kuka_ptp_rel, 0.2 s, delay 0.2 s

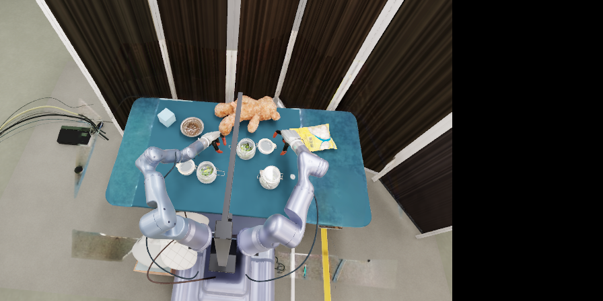R joints 73 -73 -25 -65 -64 39 35, 529 -259 105, -18 56 -81, 93 36 4, 98, tips -47 67 136, -55 153 140, -55 70 80, -68 75 69, -80 72 53. L joints -68 -86 -17 -67 16 17 14, 497 41 81, -27 -70 -66, 96 -24 -14, 46, tips 10 88 124, 29 130 141, 27 75 86, 41 74 67, 63 71 73. Camera -177 -11 1370, 46 2 -89, 8 -100 1

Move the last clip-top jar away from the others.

R: PTP_REL {A1 1.42, A2 1.88, A3 -1.32, A4 -6.79, A5 3.59, A6 4.09, A7 -8.11}
R: GRIP(105.2)
L: GRIP(44.3)
